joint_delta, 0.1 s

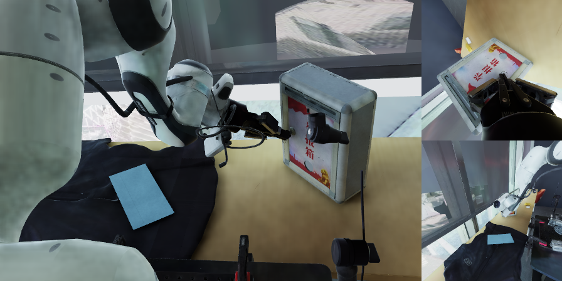R joints 7 52 -8 -92 -71 122 84, 673 -181 144, 12 -86 -50, 51 49 -71, 6. Camera -120 -228 739, 77 23 -60, 18 -97 -14

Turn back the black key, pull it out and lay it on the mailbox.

R529582495598517380396495
